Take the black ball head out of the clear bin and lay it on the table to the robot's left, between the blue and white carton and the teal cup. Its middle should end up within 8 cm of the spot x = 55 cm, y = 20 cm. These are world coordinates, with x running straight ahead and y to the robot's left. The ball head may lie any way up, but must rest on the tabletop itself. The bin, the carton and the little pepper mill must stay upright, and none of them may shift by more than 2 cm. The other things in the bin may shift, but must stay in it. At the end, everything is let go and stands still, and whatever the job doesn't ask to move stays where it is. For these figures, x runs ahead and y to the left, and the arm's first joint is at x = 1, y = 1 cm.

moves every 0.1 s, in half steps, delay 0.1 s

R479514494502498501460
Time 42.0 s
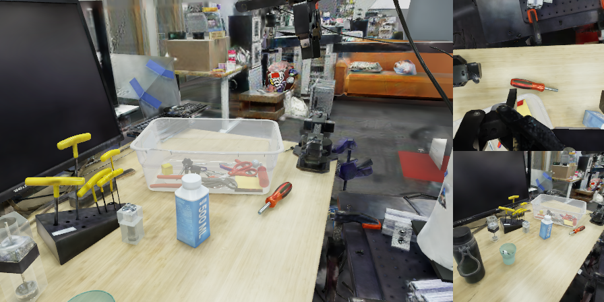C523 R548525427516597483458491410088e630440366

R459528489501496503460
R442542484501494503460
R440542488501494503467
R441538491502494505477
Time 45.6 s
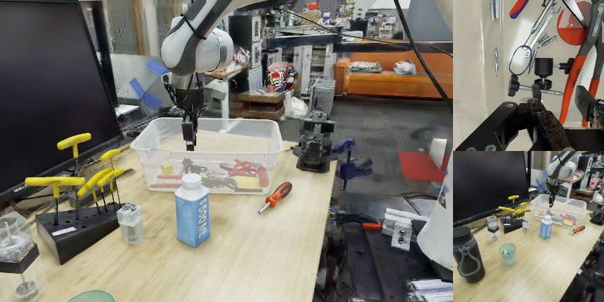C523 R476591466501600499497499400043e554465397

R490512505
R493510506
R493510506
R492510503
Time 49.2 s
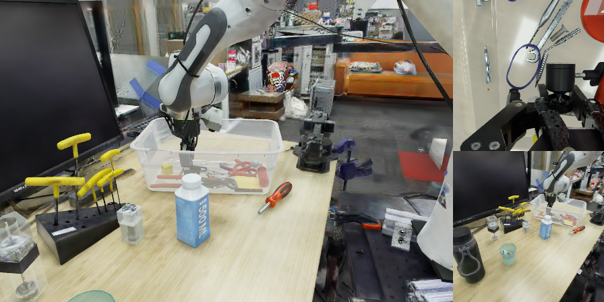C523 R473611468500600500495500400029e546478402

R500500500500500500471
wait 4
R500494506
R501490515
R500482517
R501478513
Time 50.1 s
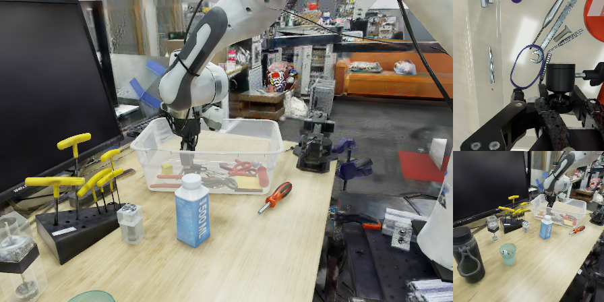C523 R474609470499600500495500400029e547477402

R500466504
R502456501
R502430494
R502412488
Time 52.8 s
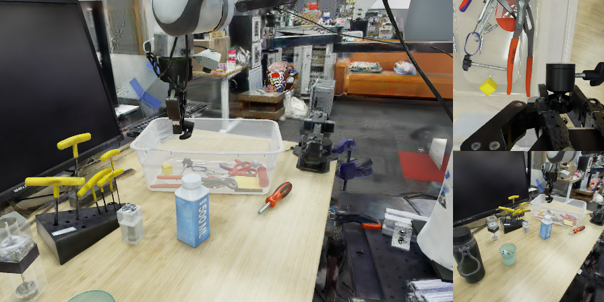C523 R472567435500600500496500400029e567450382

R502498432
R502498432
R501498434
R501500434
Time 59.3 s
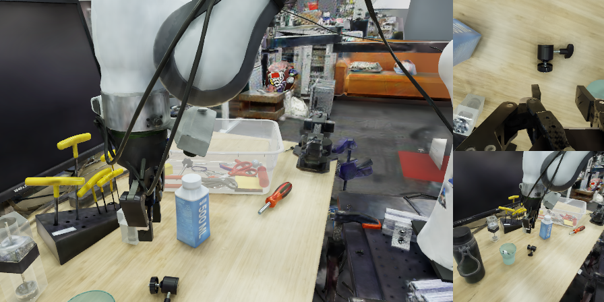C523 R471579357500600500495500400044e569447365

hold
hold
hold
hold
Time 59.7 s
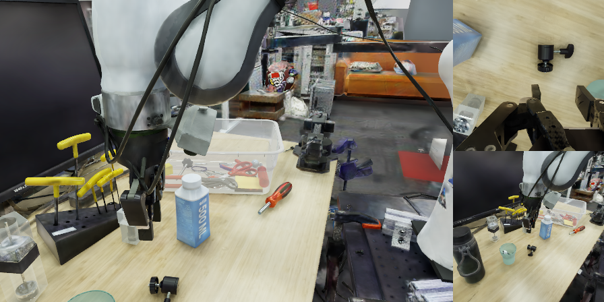C523 R471579357500600500495500400044e569447365

hold
hold
hold
hold
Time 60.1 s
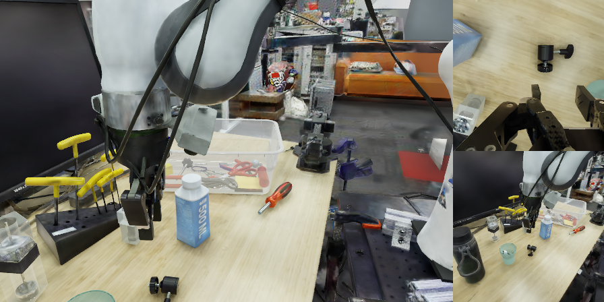C523 R471579357500600500495500400043e569447365

hold
hold
hold
hold
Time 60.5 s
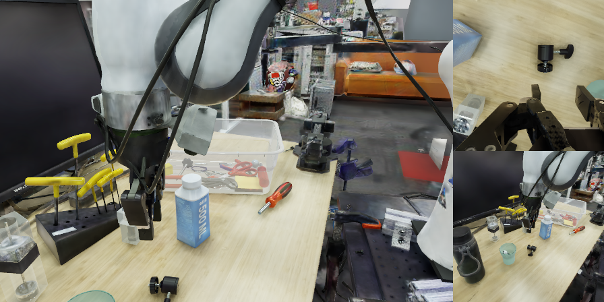C523 R471579357500600500495500400043e569447365

hold
hold
hold
hold
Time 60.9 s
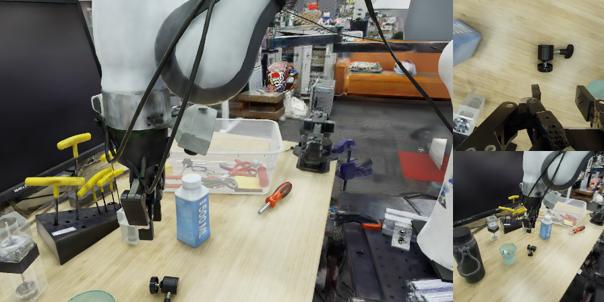C523 R471579357500600500495500400043e569447365

done
